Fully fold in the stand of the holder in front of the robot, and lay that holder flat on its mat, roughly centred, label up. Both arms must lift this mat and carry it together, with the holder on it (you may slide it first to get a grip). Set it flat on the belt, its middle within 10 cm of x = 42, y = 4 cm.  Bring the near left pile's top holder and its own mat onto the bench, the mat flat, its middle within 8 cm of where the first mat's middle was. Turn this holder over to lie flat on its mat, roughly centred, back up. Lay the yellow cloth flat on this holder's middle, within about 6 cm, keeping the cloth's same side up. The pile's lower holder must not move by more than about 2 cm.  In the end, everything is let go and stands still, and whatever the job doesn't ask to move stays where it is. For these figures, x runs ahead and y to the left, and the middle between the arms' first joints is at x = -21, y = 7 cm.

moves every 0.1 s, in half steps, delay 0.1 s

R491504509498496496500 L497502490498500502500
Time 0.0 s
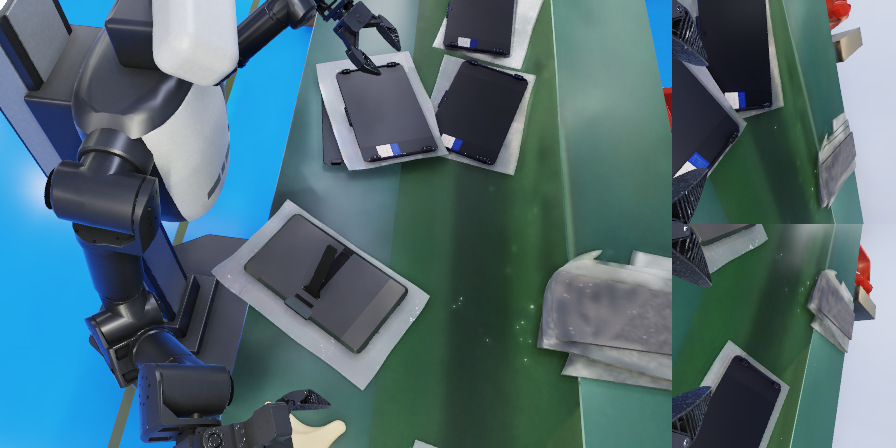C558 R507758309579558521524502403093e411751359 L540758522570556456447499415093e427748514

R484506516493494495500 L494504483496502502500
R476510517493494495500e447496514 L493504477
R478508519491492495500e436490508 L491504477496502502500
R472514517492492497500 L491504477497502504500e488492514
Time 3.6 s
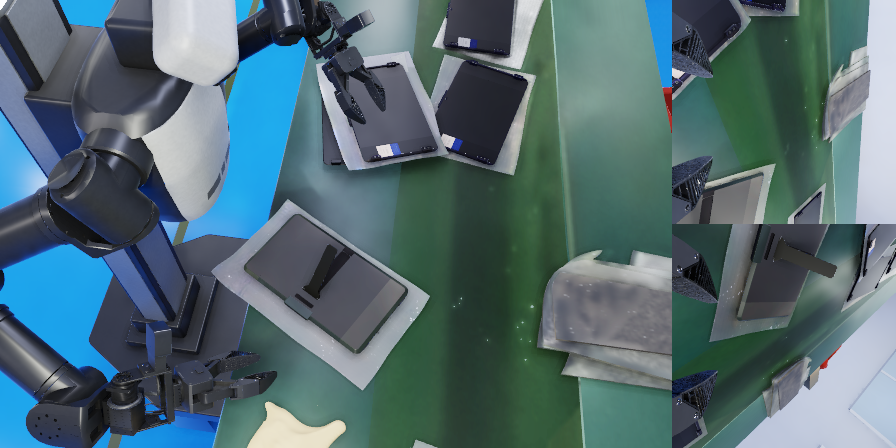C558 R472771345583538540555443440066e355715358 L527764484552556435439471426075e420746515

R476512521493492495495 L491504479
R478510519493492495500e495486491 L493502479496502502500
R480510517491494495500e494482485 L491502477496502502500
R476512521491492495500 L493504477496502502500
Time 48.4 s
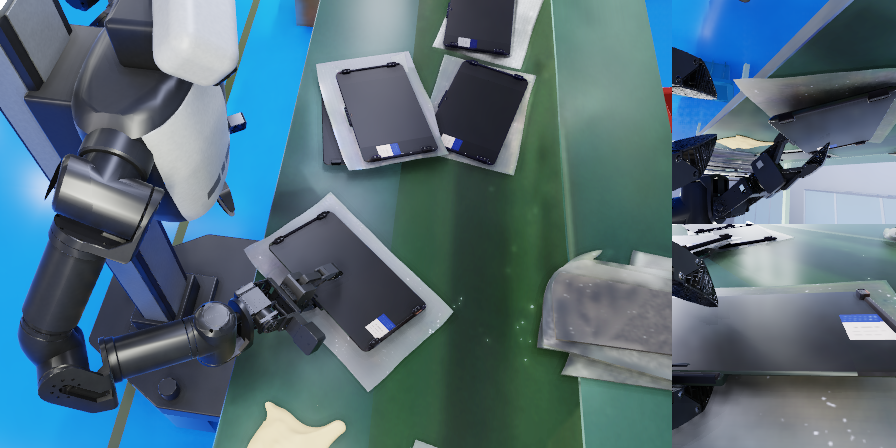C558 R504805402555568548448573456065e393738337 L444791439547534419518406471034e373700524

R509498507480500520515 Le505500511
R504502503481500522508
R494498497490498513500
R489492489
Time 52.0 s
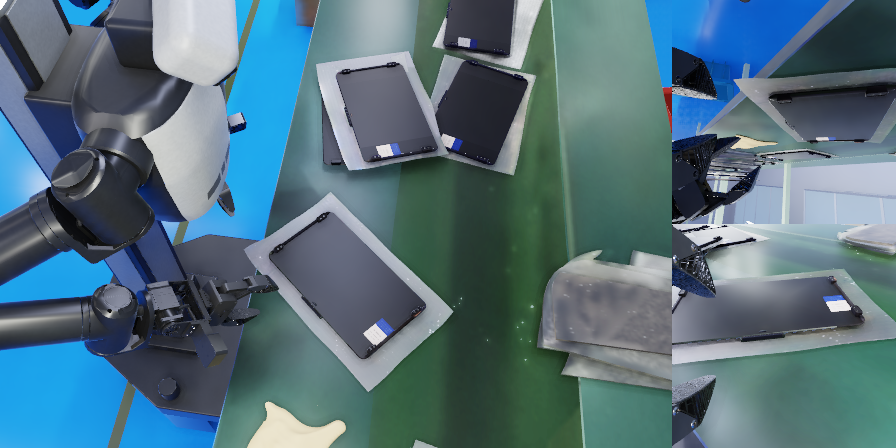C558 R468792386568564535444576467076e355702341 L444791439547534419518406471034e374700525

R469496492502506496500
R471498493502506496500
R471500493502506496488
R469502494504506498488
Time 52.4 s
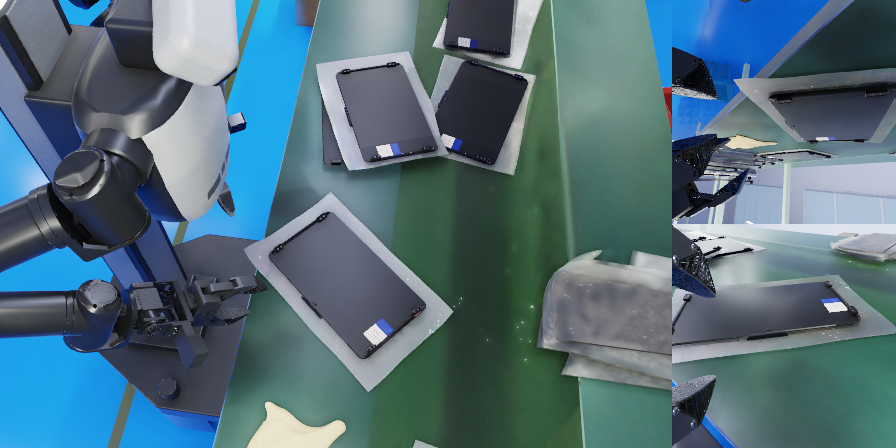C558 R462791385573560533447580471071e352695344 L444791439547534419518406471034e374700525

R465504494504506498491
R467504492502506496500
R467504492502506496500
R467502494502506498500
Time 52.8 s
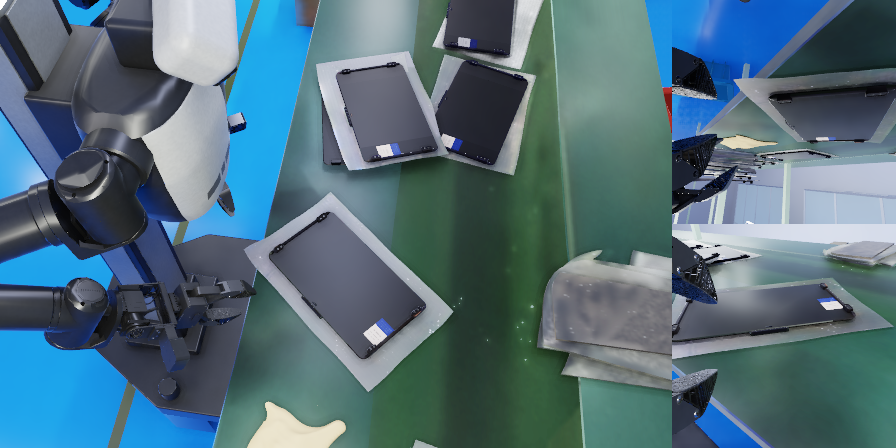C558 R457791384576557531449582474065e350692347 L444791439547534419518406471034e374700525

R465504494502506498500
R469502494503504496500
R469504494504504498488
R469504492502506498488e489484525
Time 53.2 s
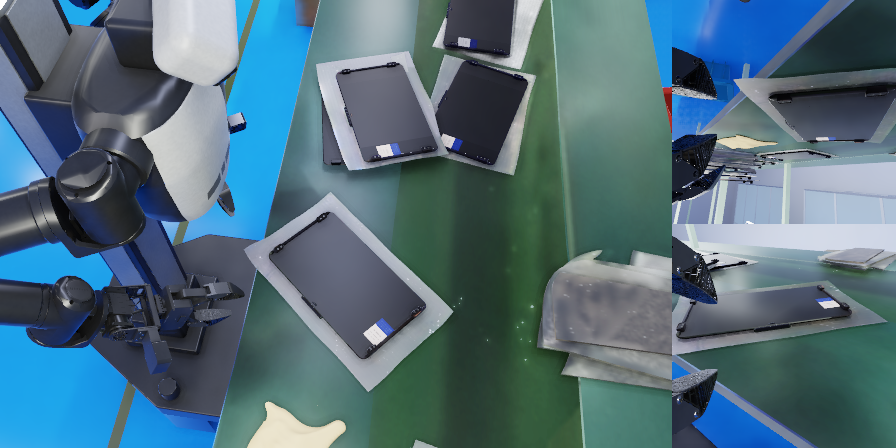C558 R451791383578554530451584477062e348688350 L444791439547534419518406471034e374700525

R467502492502506496491e489484529
R467502492502506496500
R467504492502506496500
R467504494502506496500
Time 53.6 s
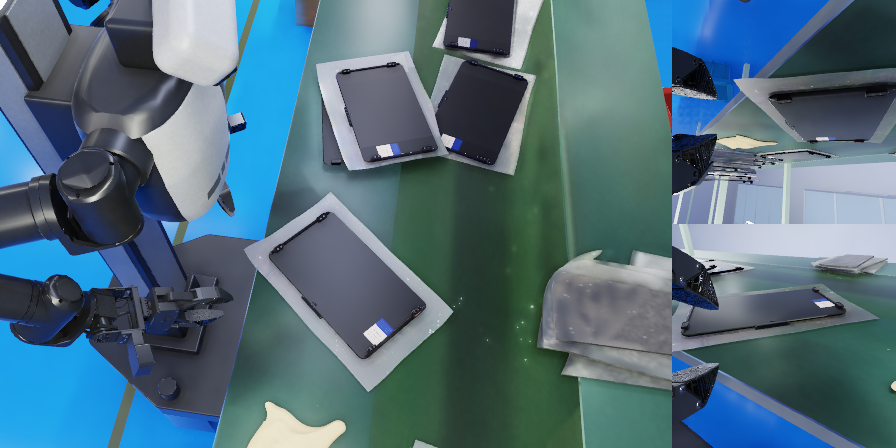C558 R446791382582551527453586480053e346686354 L444791439547534419518406471034e374700525

R465504494502504498500
R471502493502504498500
R471502493502506496488
R469502494503506496488
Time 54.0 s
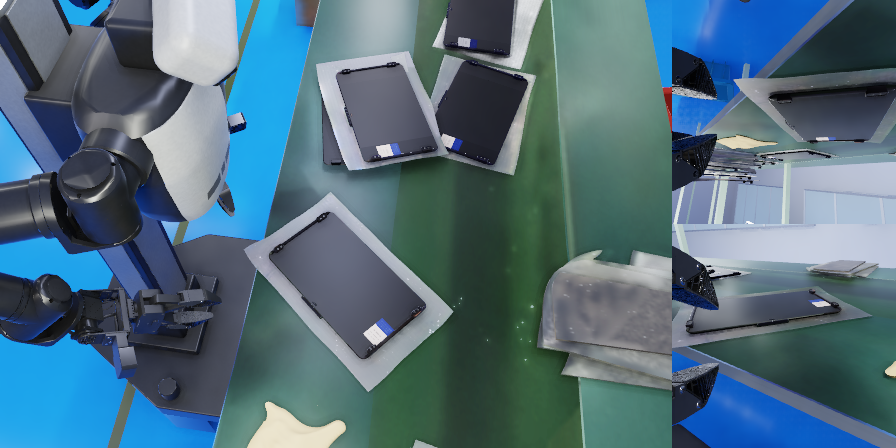C558 R440791380584547525456588483051e346684356 L444791439547534419518406471034e374700525

R465502494504506498491
R467502492502506496500
R467502494502506496500
R467504494502504498500
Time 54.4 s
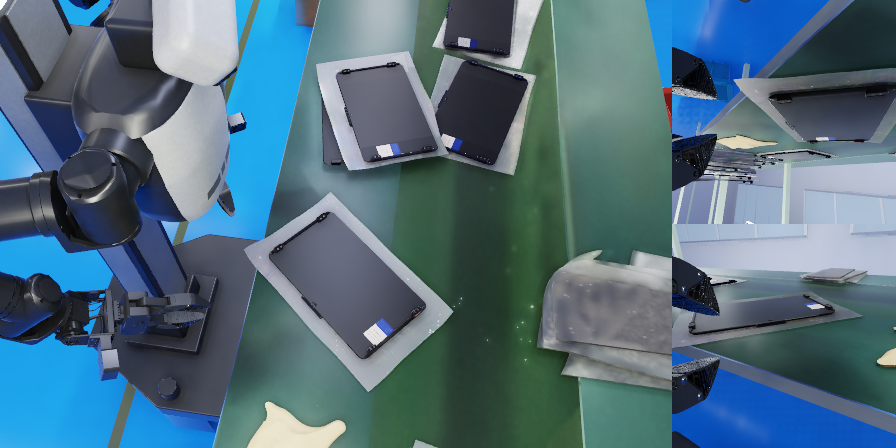C558 R434791379587544523458590486042e345683358 L444791439547534419518406471034e374700525

R469502494503504496500
R471502493502506496500
R473502493502506498489
R477500495502504498489e501500492
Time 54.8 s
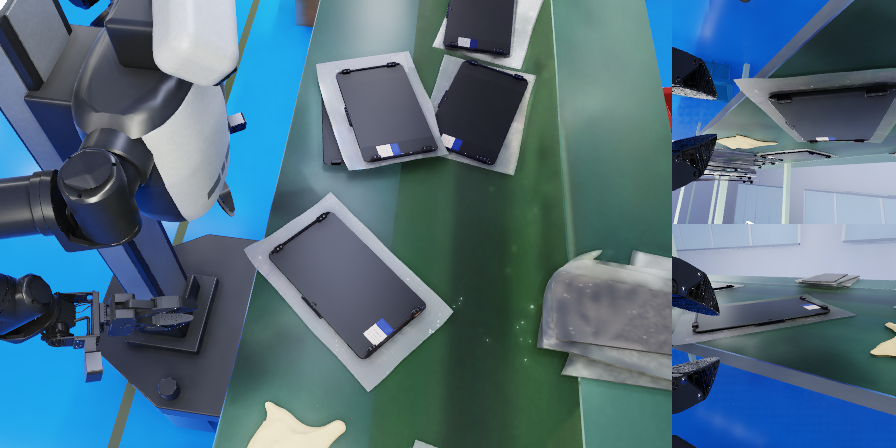C558 R429791378589541521461591489040e345683359 L444791439547534419518406471034e374700525

R477502495502504498491e503500488
R478502499
R482500498502502498500
R485500496502502496500
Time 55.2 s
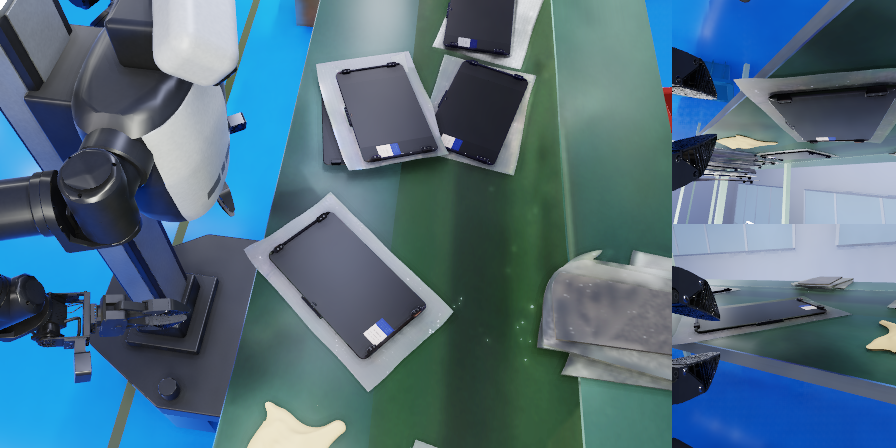C558 R425791378590539519462592491031e345683359 L444791439547534419518406471034e374700525

R485502496
R488502497500504498500
R490500497
R490500497e503502490
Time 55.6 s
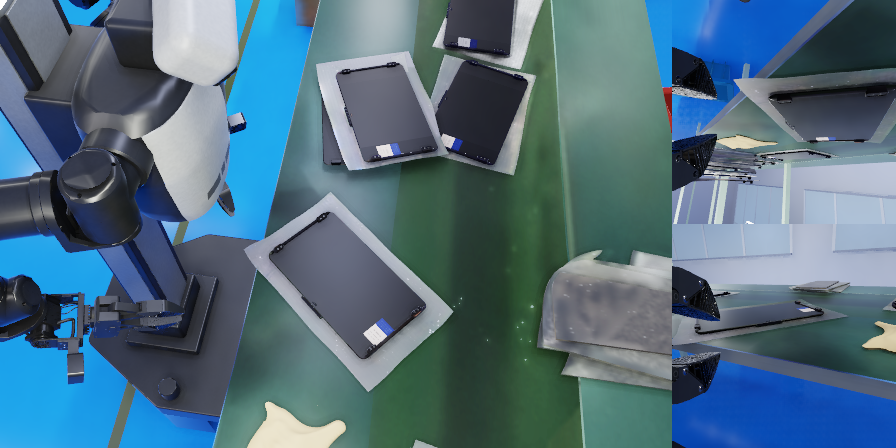C558 R423792377591537518463593492031e345683359 L444791439547534419518406471034e374700525

R489498495502502498500e502502486
R488500499
R490502499
R492500499502502498500
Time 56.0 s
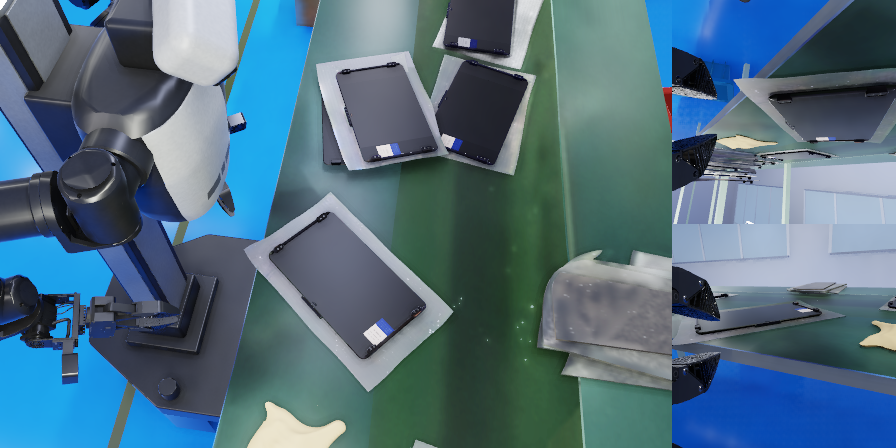C558 R421792377592536517464593493031e345684358 L444791439547534419518406471034e374700525

R490500497
R490500497
R490500497500502498500
R490500497
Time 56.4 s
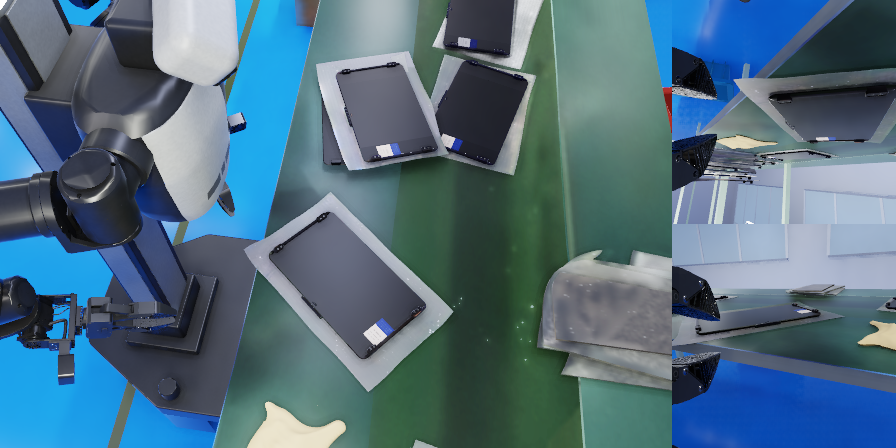C558 R419792376592535516466594494031e345684359 L444791439547534419518406471034e374700525

R490502499
R496498498
Re503502490
Re503502490
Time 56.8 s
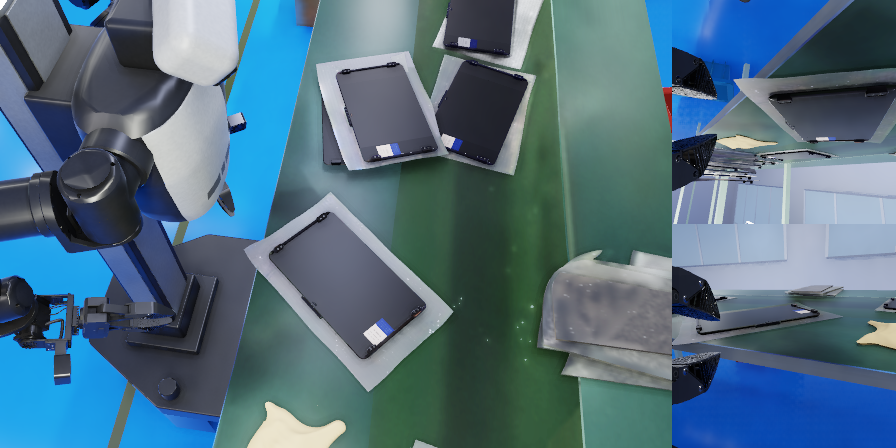C558 R418792376592535516466594493031e345684359 L444791439547534419518406471034e374700525

hold
hold
hold
L500512496496496497500
L501522494491496493500
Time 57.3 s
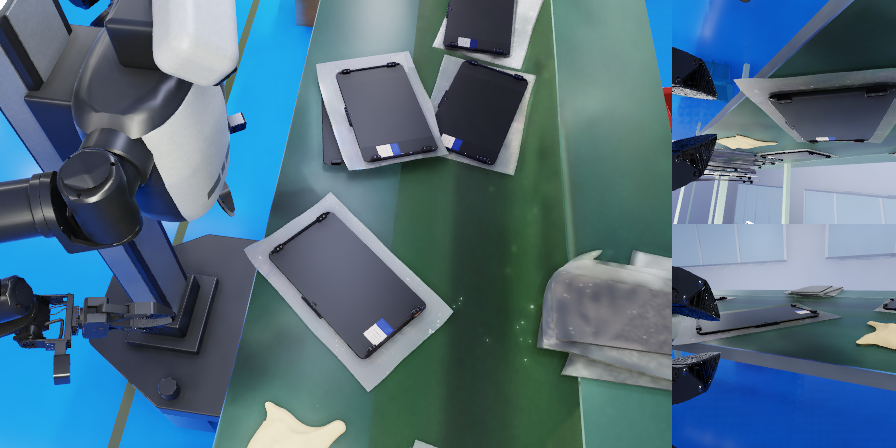C558 R418792376592535516466594494031e345684358 L445792439548533419516405472034e374702524

L501530490489496493500
L505530491489496491500
L503530490487494493500
L501520494492496497500
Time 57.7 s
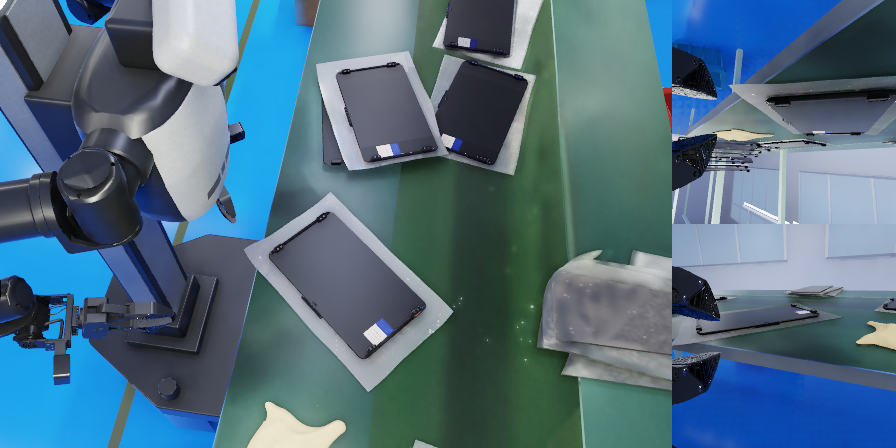C558 R418791376592535516466594494031e345684358 L445797437553523418512403480034e376709521

L501520494493498495500e514528496
L503522494491496491500e519536494
L501528490489496493500
L501528488487496493500
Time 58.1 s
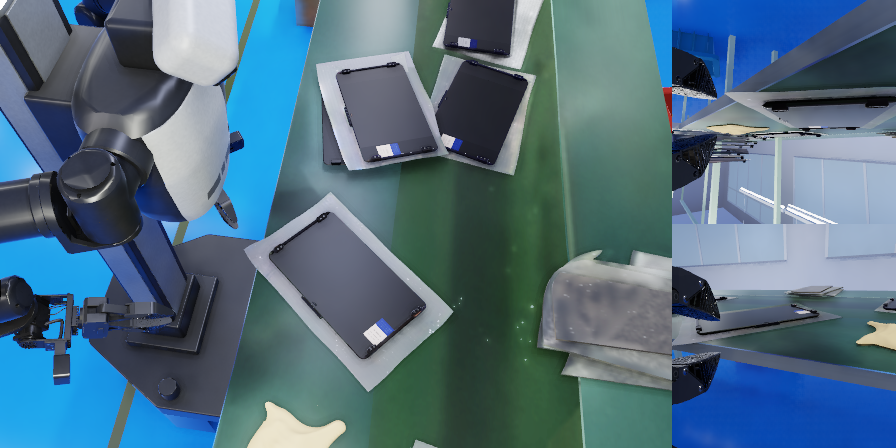C558 R418791376592535516466594494031e345684358 L445802436555516418508401487034e378716518

L503528490487496493500
L503522494494498497500
L507518489496498497500
L510516483491496493500e525534491
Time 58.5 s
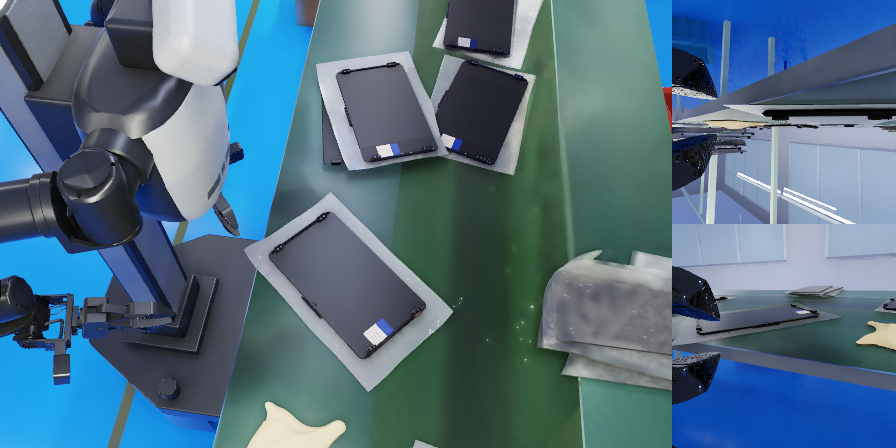C558 R418791376592535516466594494031e345684358 L446806435557509419504400493034e382723514

L510520479489496493500e531542488
L506522479491500495500
L508520483494498497500
L512510482
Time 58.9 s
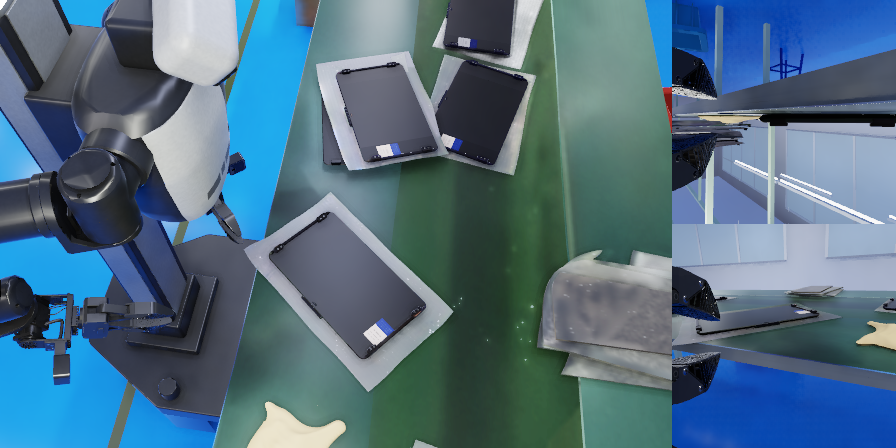C558 R418791376592535516466594494031e345684358 L448810432559501420501400499034e386730512

L512502480
L512498482e515510506
L510498483e517510510
L506498483
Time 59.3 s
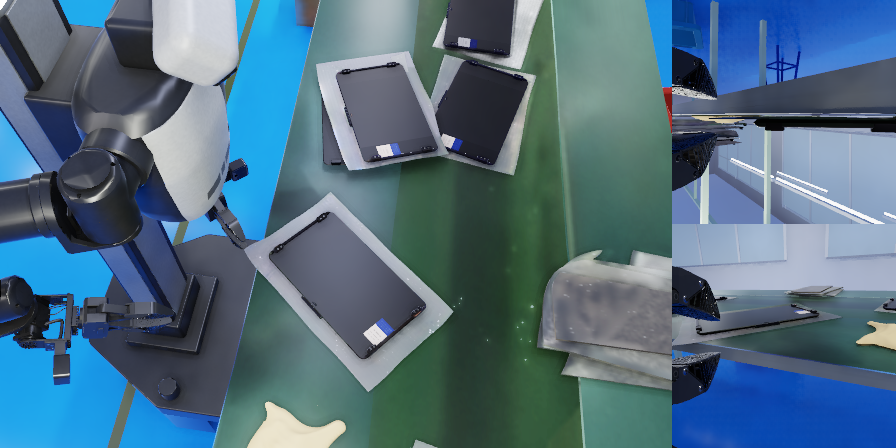C558 R418791376592535516466594494031e345684358 L450811429560501420500400499034e388732510

L506498485
L507498489
L507498489
L507498487e513508507
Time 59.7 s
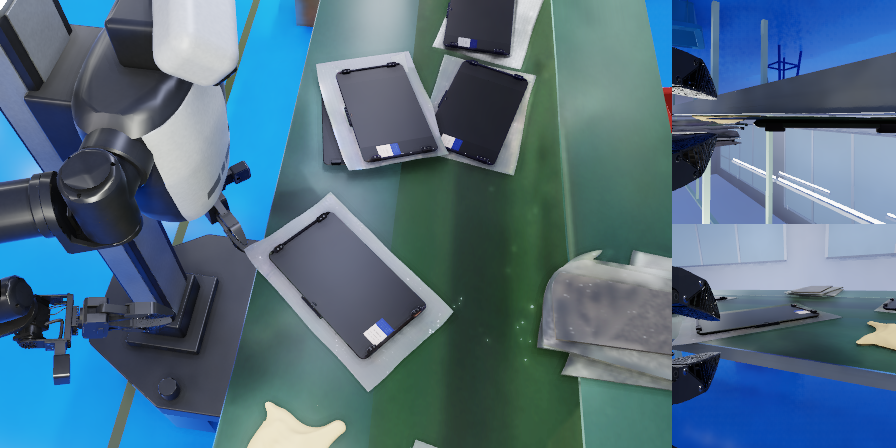C558 R418791376592535516466594494031e345684358 L451811427560501420500400499034e390733511

L507498487e515510508
L503498488
L503500492
L507498491
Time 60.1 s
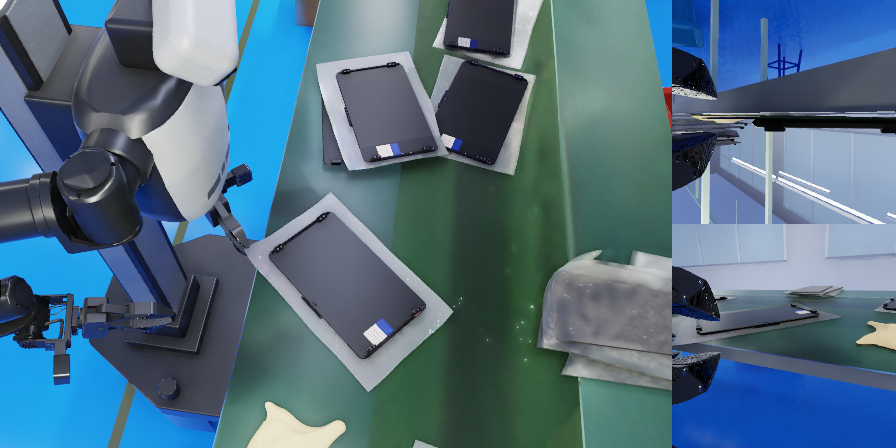C558 R418791376592535516466594494031e345684358 L453811425560501420500400499034e391734512

L507498491
L507498489
L507498489e513508505
L507498487e515508506
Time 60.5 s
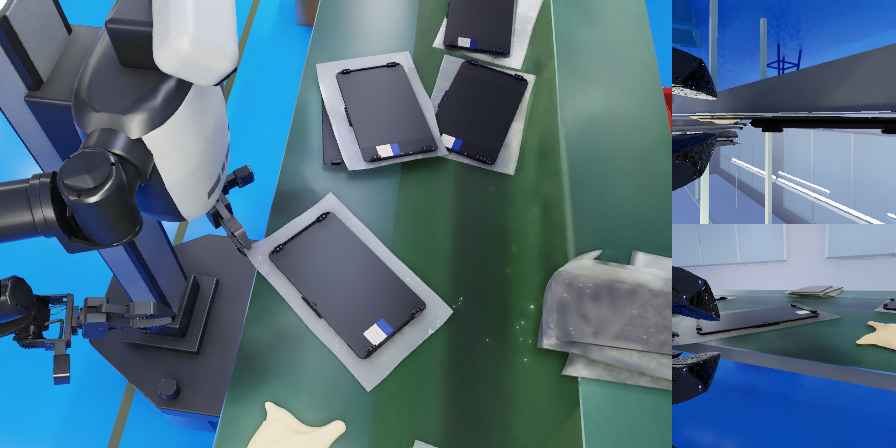C558 R418791376592535516466594494031e345684358 L454810423560501420500400500034e392735512

L503498488
L501500492
hold
hold
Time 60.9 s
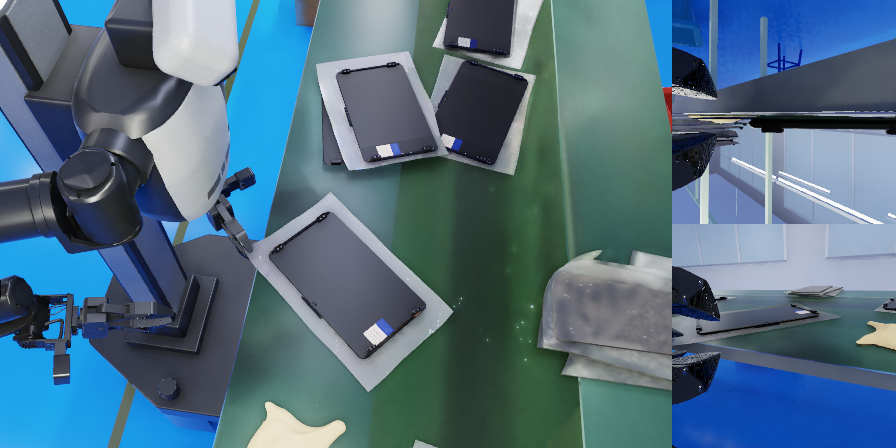C558 R418791376592535516466594494031e345684358 L455811422560501420500400499034e393735512

hold
hold
L500498500498500498467
L500498500498500498467
L500500500500500500476
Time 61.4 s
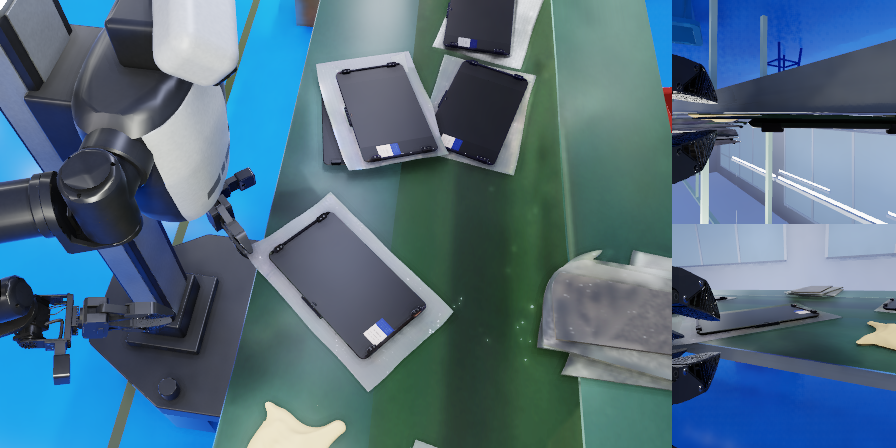C558 R418791376592535516466594494031e345684358 L455811422560500420500400500005e394736512

L500500500500500500494
hold
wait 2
L495500511500504500498
L488500522500508500498
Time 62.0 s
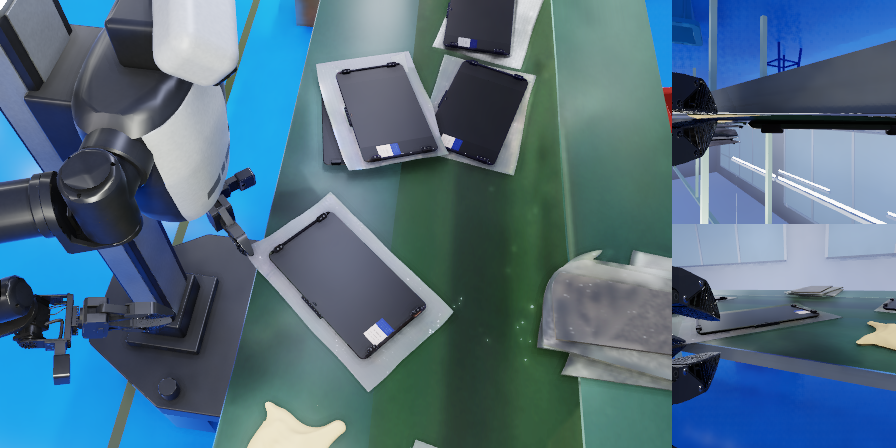C558 R418791376592535516466594494031e345684358 L455810422559500420500400500003e394735513

L485500528500512500498
L485500528500512500498
L485500528500512500498
L488500522500510500498
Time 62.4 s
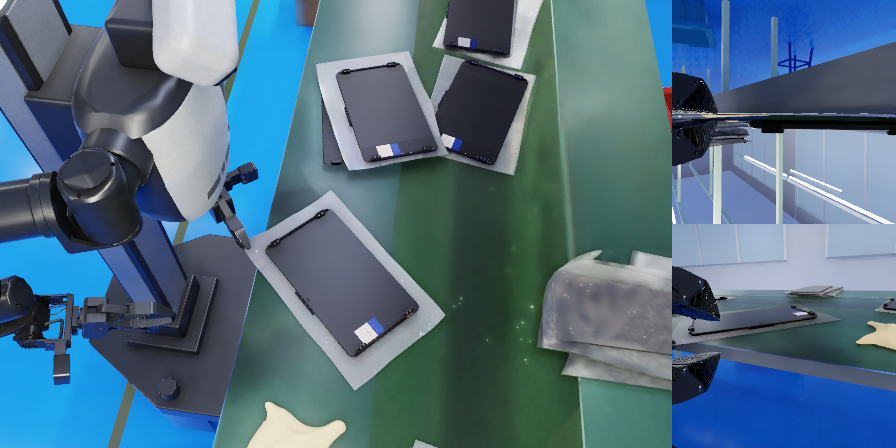C558 R418791376592535516466594494031e345684358 L452811428553500415500400500003e396734518

L488500522500510500498
L487498524500512500498
L485500528500514500498
L485500528500514500498
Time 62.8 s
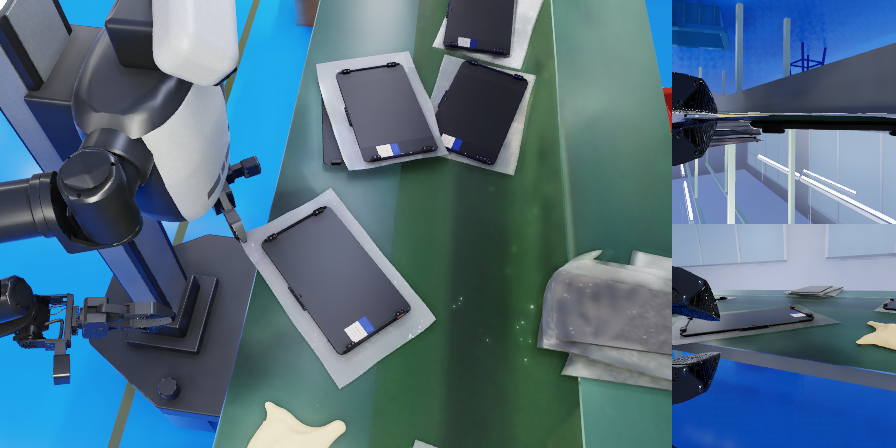C558 R418791376592535516466594494031e345684358 L449810432546500411500400500003e399733523

L485500528500514500498
L488500522500510500498
L488500522500510500498
L485500524500512500498
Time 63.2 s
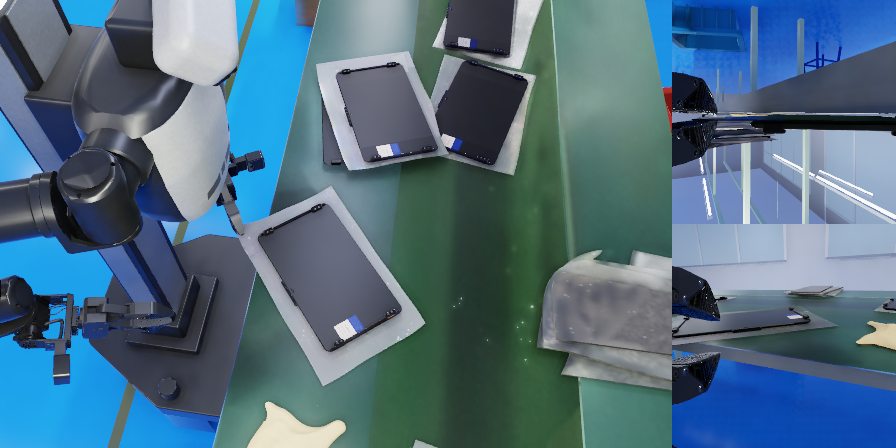C558 R418791376592535516466594494031e345684358 L447810438538500408500400500003e403732528

L483502528502514500498
L485500528500514500498
L485500528500516500498
L486502522500512500498
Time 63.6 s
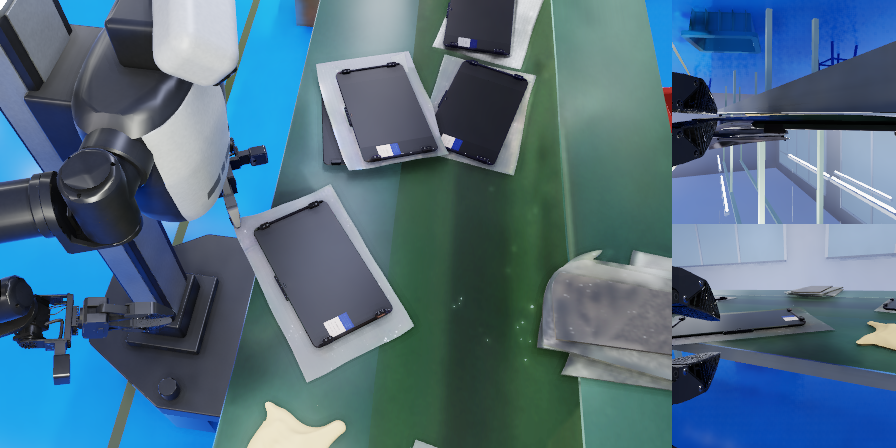C558 R418791376592535516466594494031e345684358 L444810442531500405500400500003e406731532

L486500522500512500498
L483500522500514500498
L485500526500514500498
L487500524500512500498
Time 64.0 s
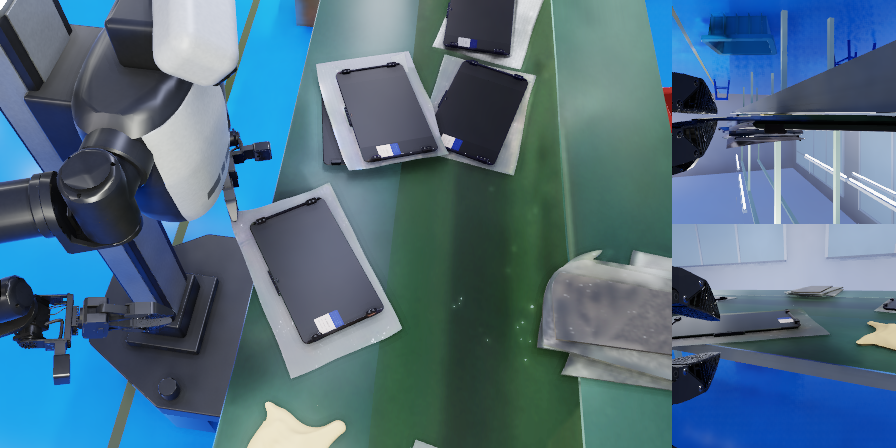C558 R418791376592535516466594494031e345684358 L441811447522500402500400500003e410730535

L486500522500512500498
L488500520500512500498
L490500515500508500498
L492500515500508500498e502498504
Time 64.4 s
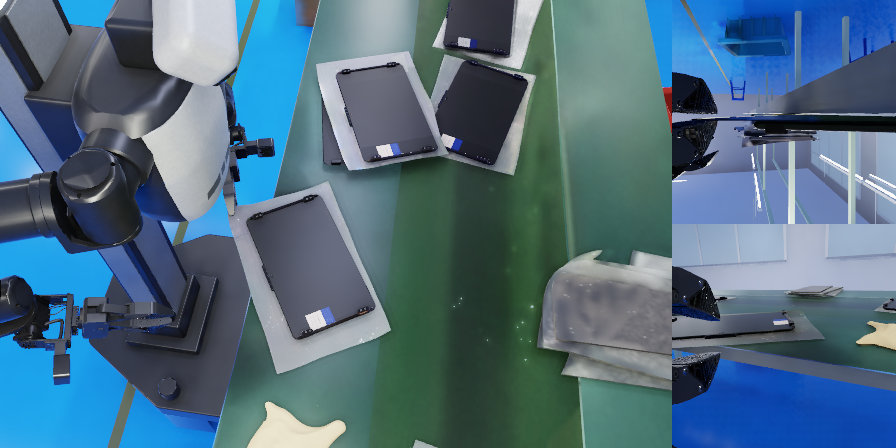C558 R418791376592535516466594494031e345684358 L440811451516500401499400500003e412729537

L490498513500508500498
L496498515500506500498
L493500513
L493500513500506500498
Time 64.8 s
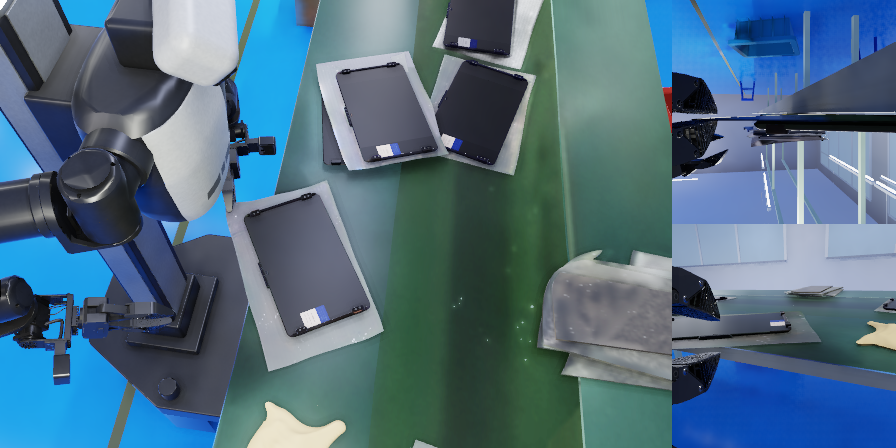C558 R418791376592535516466594494031e345684358 L438811453511500401500400500003e413729538

L493500511500506500498
L495500511500506500498
L493498509500506502499
L493498511500506502498
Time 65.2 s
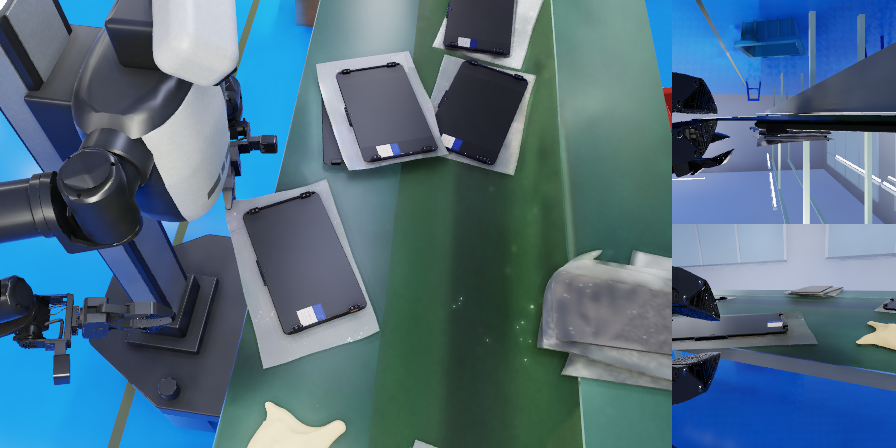C558 R418791376592535516466594494031e345684358 L437811455508500400500400500003e414729539

L493500511500506500499
L493500509
L493500509500506500499
L491500511500506500499
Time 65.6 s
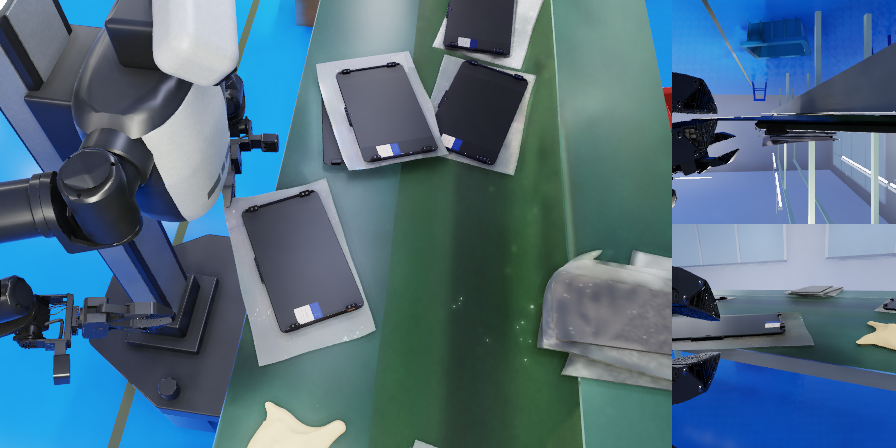C558 R418791376592535516466594494031e345684358 L436811457504500400500400500003e416728539

L493500511500506500499
L493500509
L497500506
L496500502
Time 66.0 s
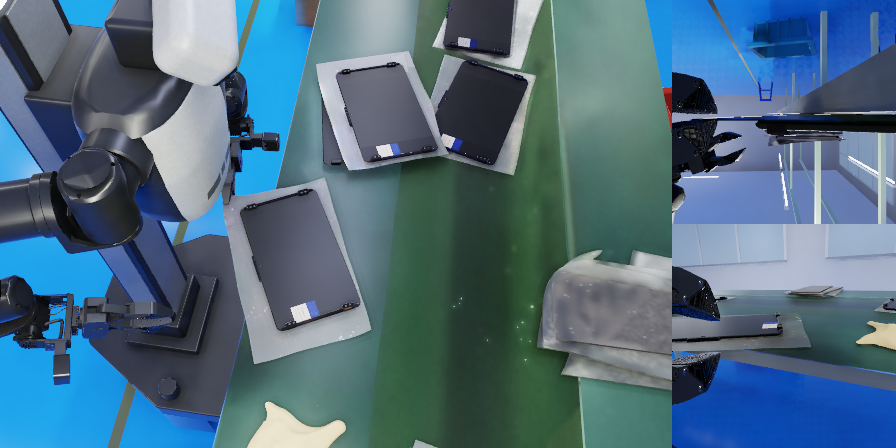C558 R418791376592535516466594494031e345685358 L436811458503500400500400500003e416728540

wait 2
R509508505502498496500
R517514510503494494500
R522518514505490491500
R522518515503490490500
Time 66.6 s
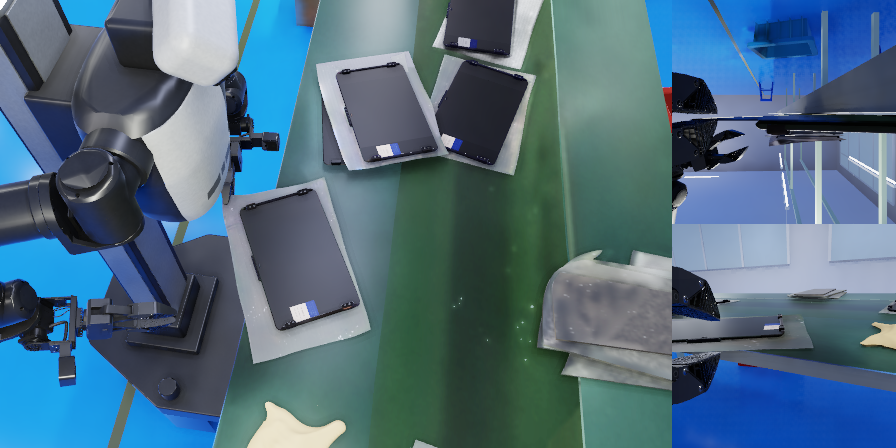C558 R421794378593530521471595494031e346690356 L435811458502500400500400500003e417728540

R522520515503490492500
R522520515505490491500
R513512507501494494500
R513512509502494496500
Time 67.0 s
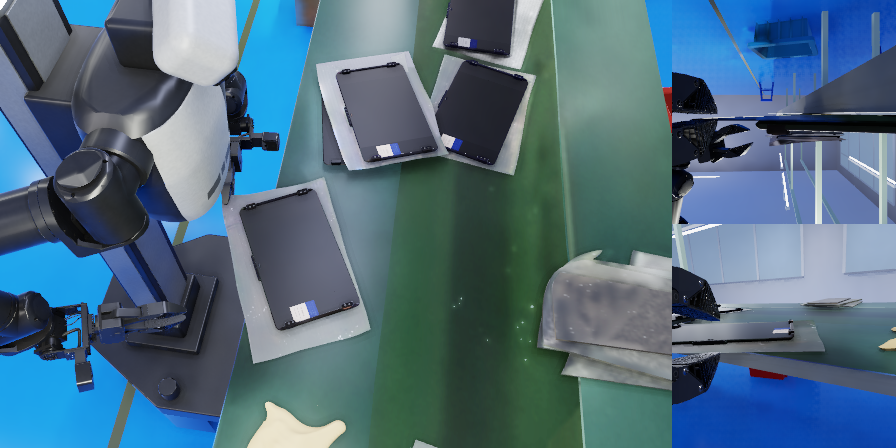C558 R424797380593525526476597494031e348696355 L435811458502500400500400500003e417728540

R516514512503492494500
R524518513503490492500
R524520513503490492500
R522518515503490492500
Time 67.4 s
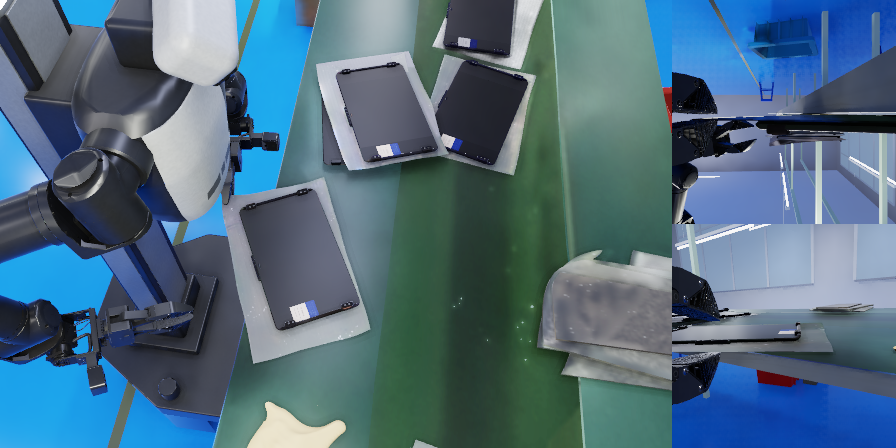C558 R428799382593520532481598495031e350702354 L435811458502500400500400500003e417728540

R522518514503490492500
R513512509501494494500
R515512508501494494500
R516516512503492494500
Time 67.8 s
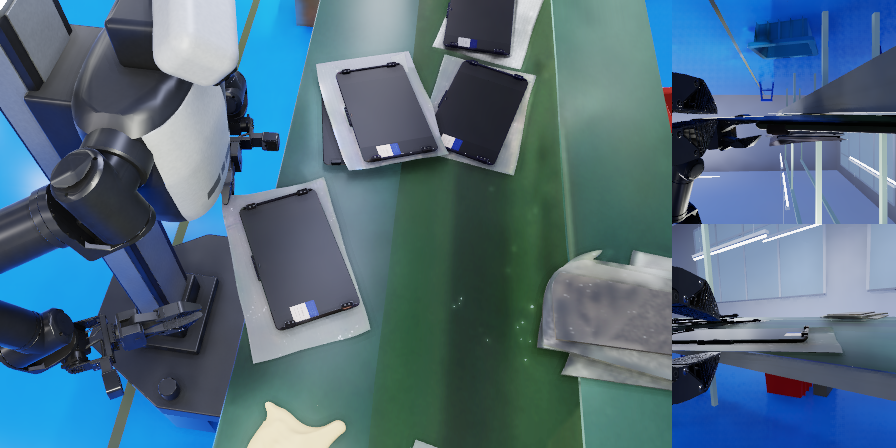C558 R431802385592514538486599496031e354710353 L435811458502500400500400500003e417728540

R522518514503490492500
R522520514503490492500
R522518514503490492500
R524518513503490492500
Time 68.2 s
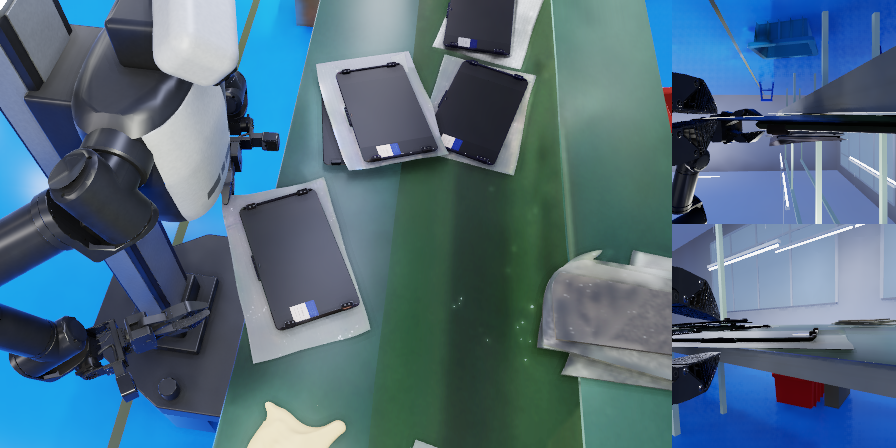C558 R434805387590509543492600497031e357715352 L435811458502500400500400500003e417728540

R515512508502494496500
R515510508502496496500
R518512514503494496500
R526514515503494494500
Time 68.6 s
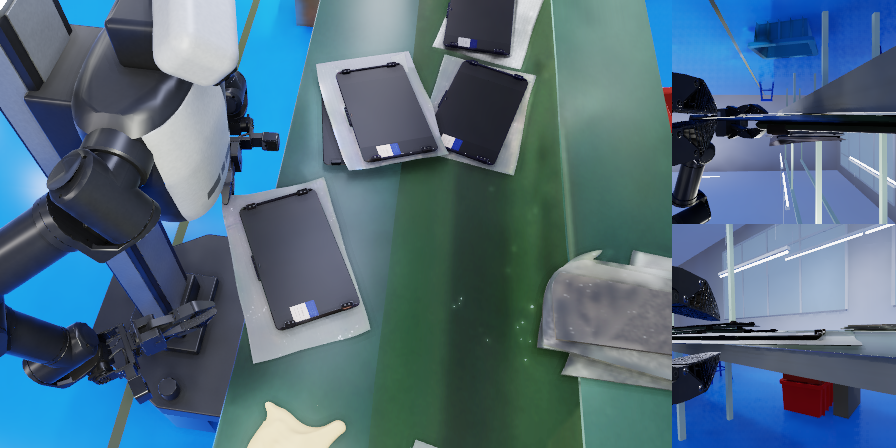C558 R437808389588505547495600498031e361721352 L435811458502500400500400500003e417728540

R526514515501494494500
R524514517501494494500
R522510514503494496500
R522506512
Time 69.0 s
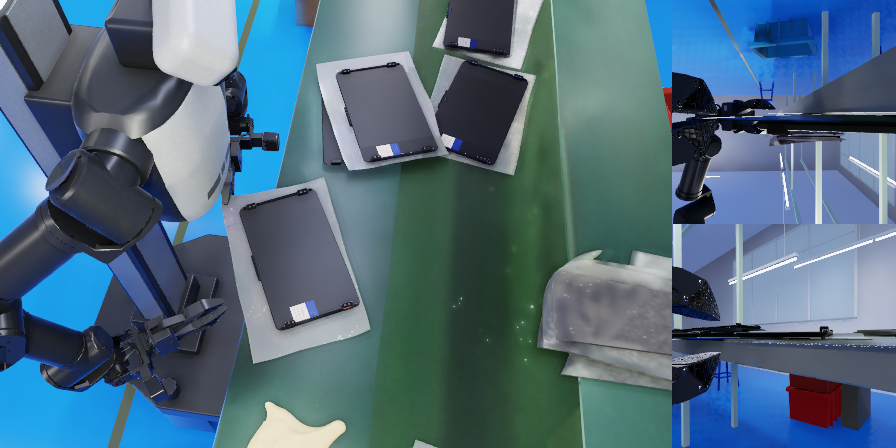C558 R442810392586501551499600500031e365726352 L435811458502500400500400500003e417728540

R520502512
R518502514
R518500514
R515500510
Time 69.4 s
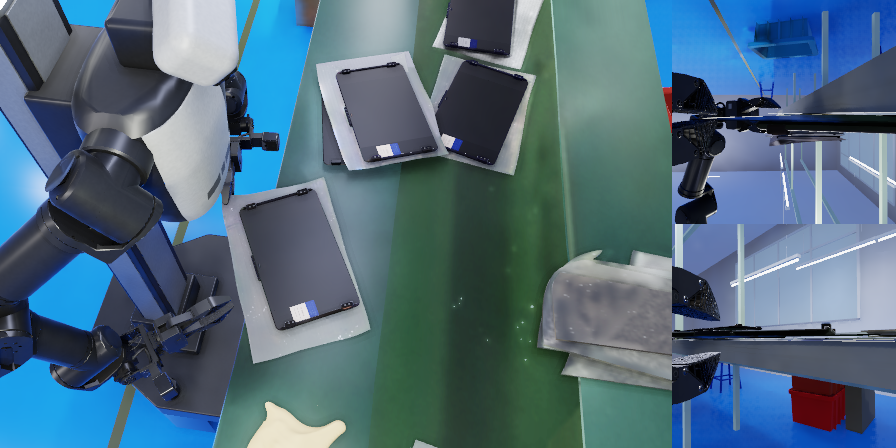C558 R445810394586501551499600500031e366728353 L435811458502500400500400500003e417728540

R515500510
R511500509e499506512
R511500509
R512502503
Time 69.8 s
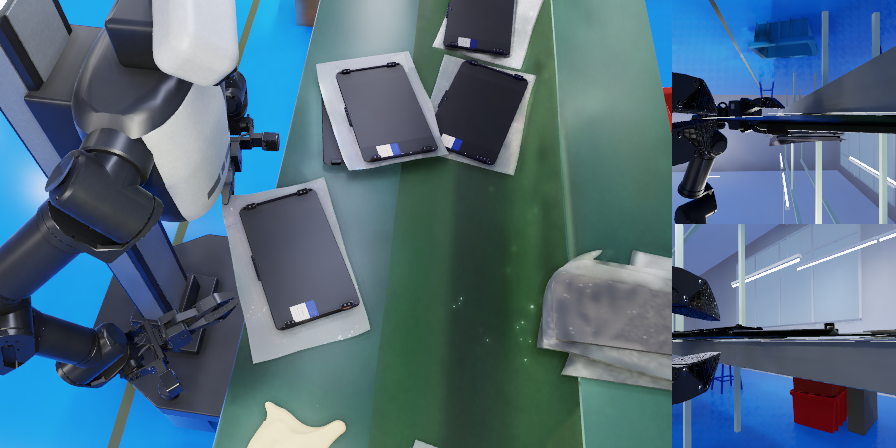C558 R448810396586500552500600500031e367728354 L435811458502500400500400500003e417728540

R511502505
R511500507
R511500507
R511500507
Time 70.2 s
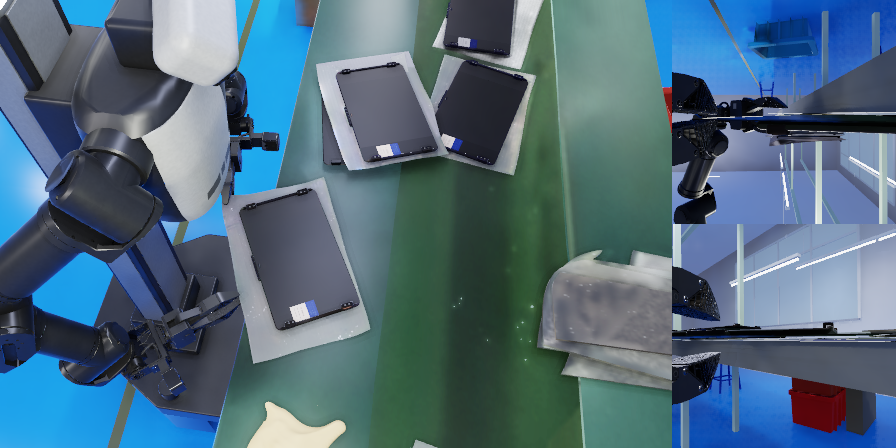C558 R450810396586500551499600500031e367729355 L435811458502500400500400500003e417728540

R511500507
R509500507
R509500507
R509500509
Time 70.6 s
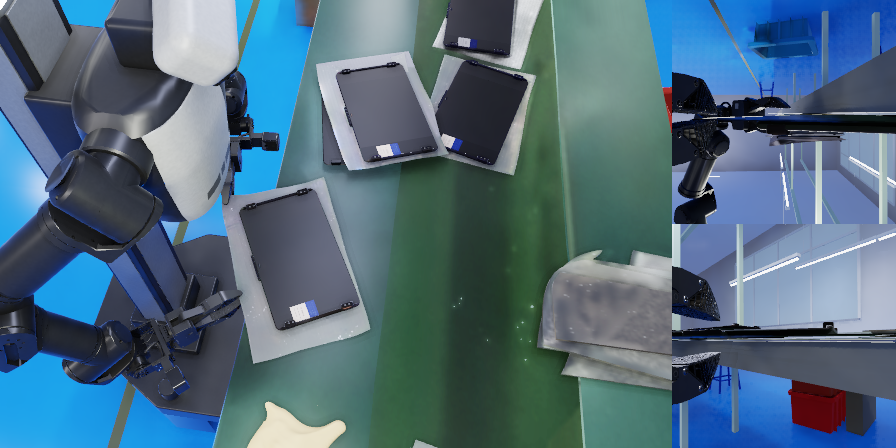C558 R451810397586500551499600500031e367729355 L435811458502500400500400500003e417728540

R511500509
R511500507
R507500505
R502500504
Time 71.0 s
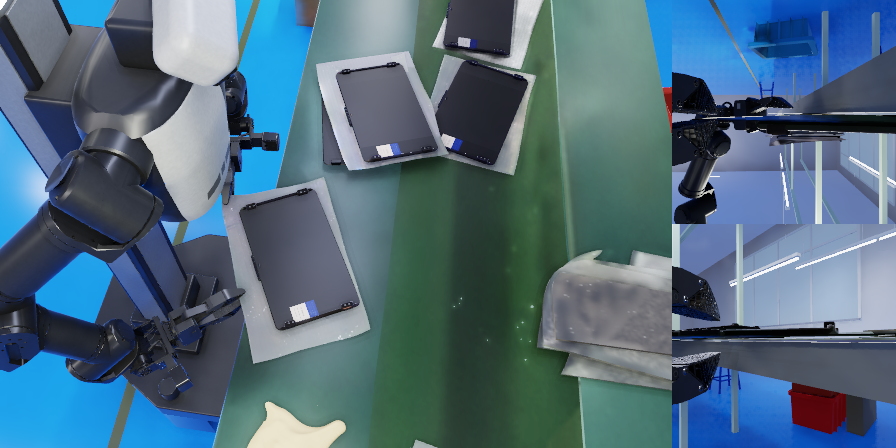C558 R452810398586500551500600500031e367730355 L435811458502500400500400500003e417728540

hold
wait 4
R502500500500500500470 L500500502500502500517
R502500500500500498470 L500500500500502500517
R500500500500500498479 L502500500500500500514
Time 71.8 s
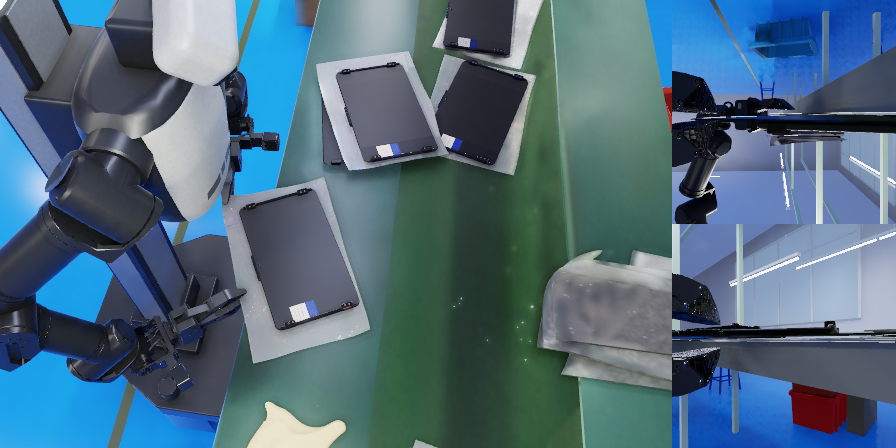C558 R453810399586500552500600500004e368730356 L435810458501500400500400500013e417728540

L502500500500500500506
hold
hold
hold
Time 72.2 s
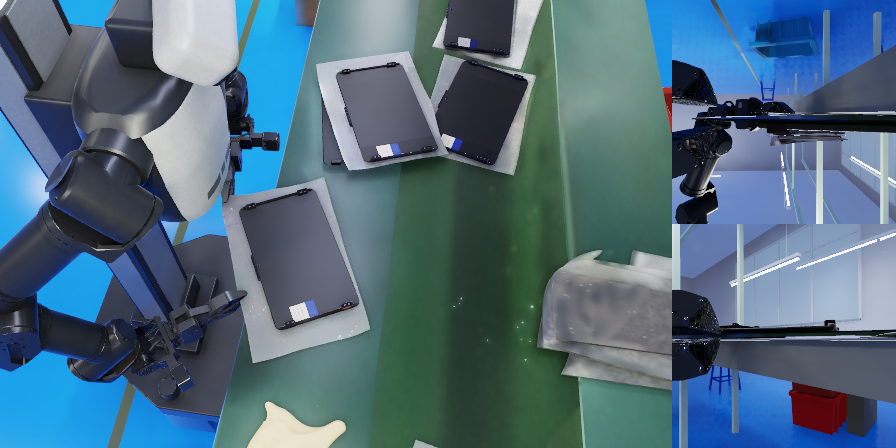C558 R452811398586500551500600500003e367730357 L435810458502500400500400500018e415728540

hold
R493500505500506500499 L507500493500484500500
R487500510500512500499 L514500486500468500500
R482500514500514502499 L510500481500460502500
R481498512500514500499 L510500483500462502500
R489498507500508500499 L505500489500476500500
